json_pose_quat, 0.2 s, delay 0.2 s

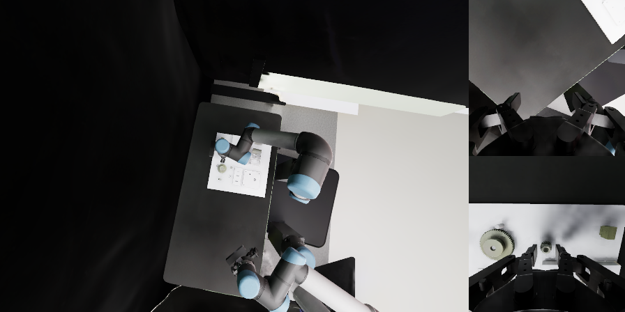R 527 -266 43, 0 0 -100, 2 -100 0, 32. L 326 253 293, -1 2 -100, -67 -74 -1, 85. Camera 434 -82 1293, 2 -14 -99, -99 -16 0
{"right": {"position": [0.527, -0.266, 0.043], "rotation": [0.001, 1.000, 0.009, 0.000], "gripper": 0.032}, "left": {"position": [0.326, 0.253, 0.293], "rotation": [0.008, -0.934, 0.358, 0.009], "gripper": 0.085}}

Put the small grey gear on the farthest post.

{"right": {"position": [0.526, -0.265, 0.040], "rotation": [0.000, 1.000, 0.009, 0.000], "gripper": 0.000}}
